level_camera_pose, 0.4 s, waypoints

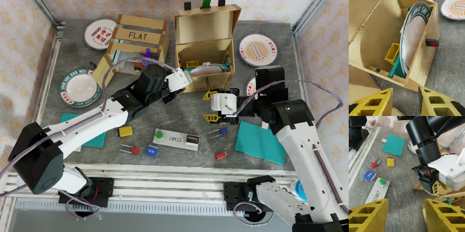R 91 586 223, -87 46 16, 0 -32 95, 43. L 9 671 360, 57 54 62, 50 37 -78, 30. Camera 844, -1 95 32, 100 1 0
R523647306413546516500468595043 L502668340557554562550537422030

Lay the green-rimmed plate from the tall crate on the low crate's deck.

R523647306413546516500468595042 L506668346558557558550531419028
